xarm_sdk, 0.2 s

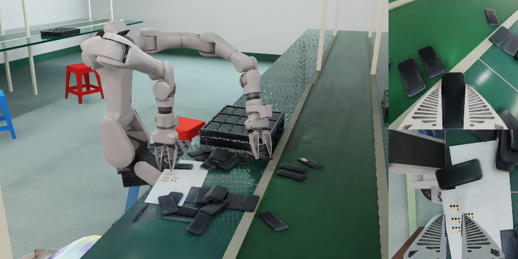R 298 -188 45, -1 0 -100, 100 0 -1, 37. L 656 21 66, 29 -38 -88, -71 -71 7, 50. Camera 953 -1671 799, -32 88 -34, 94 34 0
right.set_servo_cartesian([298.4, -188.0, 45.1, -179.5, -0.2, 89.9])
right.set_gripper_position(265)
left.set_servo_cartesian([655.9, 20.7, 66.0, 175.3, -28.2, -42.8])
left.set_gripper_position(358)

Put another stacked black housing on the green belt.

right.set_servo_cartesian([302.8, -181.6, 46.2, -180.1, -0.2, 90.8])
left.set_servo_cartesian([666.6, 11.6, 64.0, 176.0, -29.6, -40.7])
left.set_gripper_position(326)
